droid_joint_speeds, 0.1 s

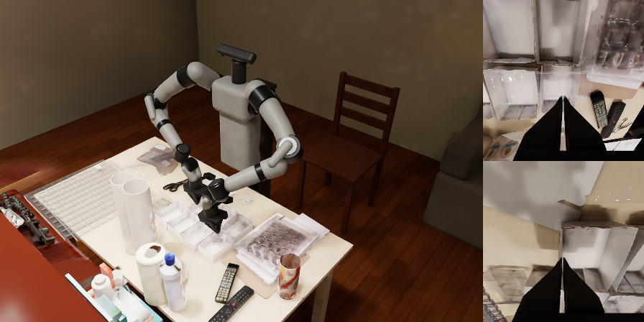R joints -37 47 -86 -118 -68 -16 -67, 260 -46 40, -1 -1 -100, -6 100 -1, 2. L joints -43 55 -65 -105 -48 -40 -73, 371 189 93, -11 16 -98, -8 98 17, 2. Torso joints 657. Base. Camera 1222 1062 1254, -62 -55 -56, -66 75 0

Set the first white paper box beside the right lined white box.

[0.03, -0.03, 0.01, 0.05, -0.03, -0.01, 0.04, 1.00, 0.00, -0.03, 0.02, 0.02, 0.00, 0.00, -0.01, 0.99, 0.000, 0.000, 0.000, 0.00]
